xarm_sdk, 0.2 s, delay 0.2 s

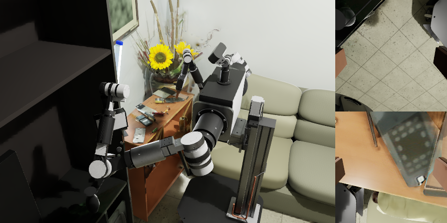R 404 -444 73, 20 3 -98, 10 -99 -1, 74. L 400 438 301, -6 -1 -100, -69 -72 5, 74. Camera -254 1393 1252, 31 -77 -56, -93 -37 0
right.set_servo_cartesian([403.7, -443.9, 73.2, -179.6, -11.4, 5.7])
right.set_gripper_position(850)
left.set_servo_cartesian([400.2, 438.2, 300.6, 177.1, 2.1, -44.1])
left.set_gripper_position(850)

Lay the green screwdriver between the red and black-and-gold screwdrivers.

right.set_servo_cartesian([404.6, -421.8, 80.5, -179.3, -10.9, 10.9])
left.set_servo_cartesian([386.0, 423.7, 314.4, 177.1, 2.8, -44.6])
